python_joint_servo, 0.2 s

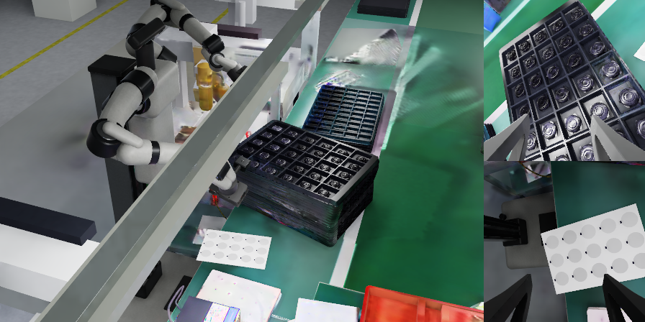R joints -49 78 -60 -128 29 33 -56, 324 -151 228, -15 48 -86, 97 -11 -23, 59. L joints -136 96 -127 -139 64 30 0, 300 189 405, 74 -23 -63, -57 -71 -41, 49. Camera 836 -1455 1327, -28 78 -56, 94 34 0
right.servo_j([-0.856, 1.353, -1.048, -2.233, 0.509, 0.581, -0.980])
right.gripper.move(0.059)
left.servo_j([-2.366, 1.682, -2.220, -2.425, 1.120, 0.519, -0.008])
left.gripper.move(0.049)

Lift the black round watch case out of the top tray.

right.servo_j([-0.831, 1.363, -1.018, -2.186, 0.592, 0.524, -1.000])
right.gripper.move(0.060)
left.servo_j([-2.311, 1.570, -2.219, -2.391, 1.094, 0.477, -0.021])
left.gripper.move(0.050)
